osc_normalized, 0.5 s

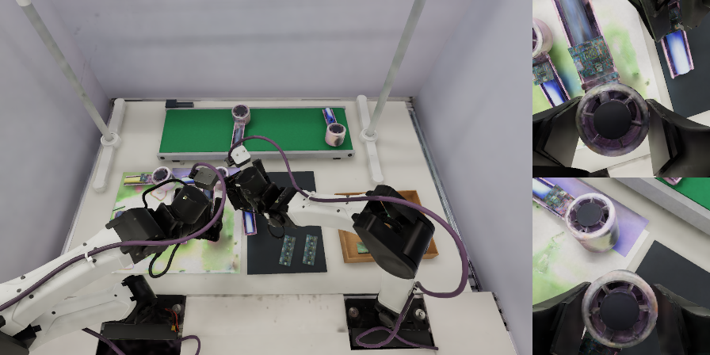R 323 70 78, 72 43 -54, 55 -83 7, 59. L 191 151 132, 62 -25 -74, -28 -96 9, 59. Camera -113 9 851, 52 0 -86, 2 -100 2

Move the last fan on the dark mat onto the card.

[-0.075, 0.271, -0.095, 0.004, -0.003, 0.001, 0.58, -0.083, 0.349, 0.055, -0.010, -0.007, 0.006, 0.57]
